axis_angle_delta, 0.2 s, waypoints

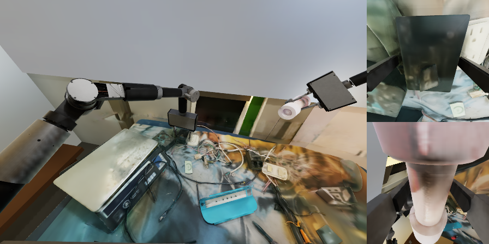R 689 -576 234, 33 50 -80, -65 -49 -57, 47. L 652 8 39, 0 0 -100, -32 -95 0, 82. Base. Head 0 42. Camera 142 -1 582, 76 1 -65, 1 -100 0

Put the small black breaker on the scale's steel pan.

right rotation: -0.74 0.64 -0.20 0.1; gripper: 0.3
left rotation: 0.98 -0.11 0.14 0.1; gripper: 7.6
base: 0.0 0.0 0.0
head: 0.0 -0.1
